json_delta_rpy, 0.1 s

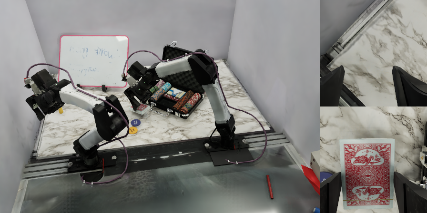R 296 67 61, 37 37 -85, 70 -71 0, 64. L 167 478 169, 52 54 -66, 72 -70 -1, 61. Camera -797 143 928, 77 -13 -63, -17 -99 0

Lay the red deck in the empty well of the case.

{"right": {"position": {"x": 3.7, "y": -13.5, "z": 4.1}, "rotation": {"roll": 0.6, "pitch": -0.4, "yaw": 0.2}, "grip": 0.28}, "left": {"grip": 0.72}}
